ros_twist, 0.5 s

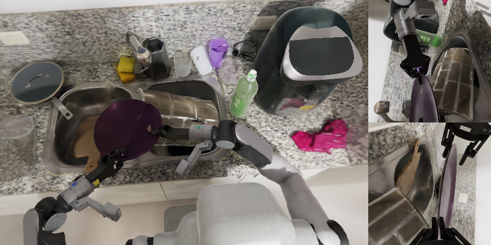R 376 190 356, 27 89 -36, 12 34 93, 3. L 299 300 365, 69 -66 -30, -38 3 -93, 29. Camera 37 116 1123, 44 -4 -90, -9 -100 0

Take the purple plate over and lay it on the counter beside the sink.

right_twist: {linear: {x: -0.001, y: -0.004, z: -0.004}, angular: {x: 0.00, y: 0.00, z: 0.00}}
right_gripper: {position: 0.000}
left_twist: {linear: {x: 0.000, y: 0.004, z: 0.001}, angular: {x: -0.01, y: 0.01, z: 0.01}}
left_gripper: {position: 0.030}
